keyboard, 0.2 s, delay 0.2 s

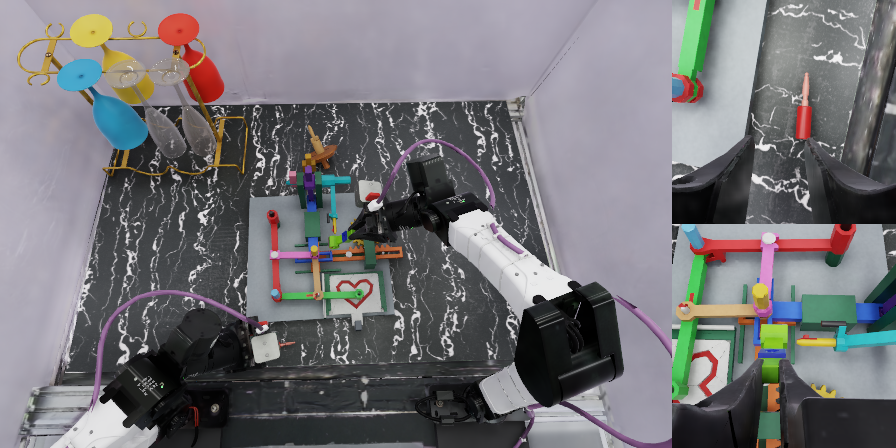R 44 694 257, -91 40 -6, -7 0 100, 12. L -138 767 52, 70 66 26, 24 13 -96, 37. Camera 839, 1 93 37, 100 -1 0

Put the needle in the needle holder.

R> a1 f1 s1 x12 L> x1
